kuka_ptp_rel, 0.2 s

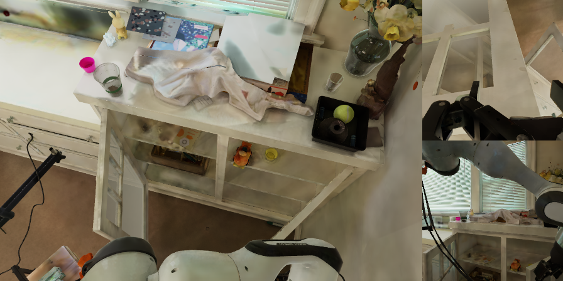R joints -11 46 -30 -90 52 110 -135, 574 -292 -112, 9 44 -89, -95 29 4, 83. Camera 385 -172 887, 32 31 -89, 69 -72 0

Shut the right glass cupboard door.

PTP_REL {A1 -0.33, A2 0.63, A3 0.41, A4 0.31, A5 0.29, A6 0.20, A7 -0.01}
GRIP(82.0)
